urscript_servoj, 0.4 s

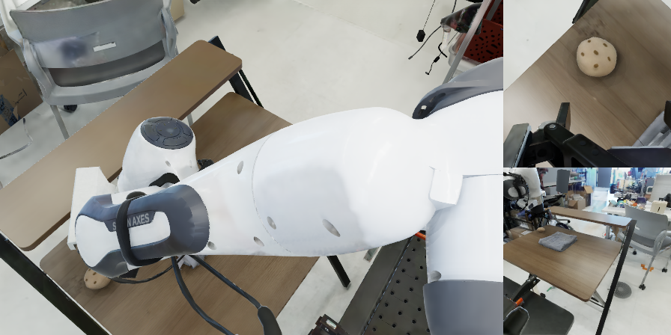R joints 33 58 -17 -85 57 153 110, 722 255 77, 26 29 -92, 72 -69 -1, 89. Camera 330 372 812, 35 -46 -81, -79 -61 0
servoj([0.5739, 1.0163, -0.2964, -1.4895, 0.9916, 2.6791, 1.9279])
rq_move(0)

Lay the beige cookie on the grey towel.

servoj([0.6296, 1.0914, -0.3614, -1.3677, 0.9062, 2.6093, 2.0635])
